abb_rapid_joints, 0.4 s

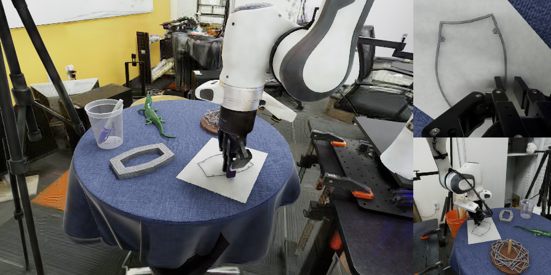R joints 7 22 4 -147 -6 169 -15, 433 97 19, 1 1 -100, -50 87 1, 20. Camera 413 556 378, 15 -84 -52, -98 -21 6
MoveAbsJ [6.8,22.0,4.0,-146.6,-5.6,168.6,-15.5], vmax, fine, tool0;
g_MoveTo 20.2;

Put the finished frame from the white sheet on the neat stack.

MoveAbsJ [8.0,23.0,3.0,-145.8,-7.1,168.6,-13.5], vmax, fine, tool0;
